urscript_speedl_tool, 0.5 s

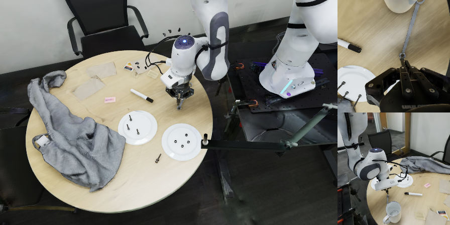R 46 847 604, -2 100 0, 99 2 -15, 7. Camera 925, 0 85 53, 100 0 0

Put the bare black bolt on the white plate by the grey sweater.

speedl(in_tool([-0.001, 0.000, 0.002, 0.00, 0.00, 0.00]), a=5)
rq_move(255)
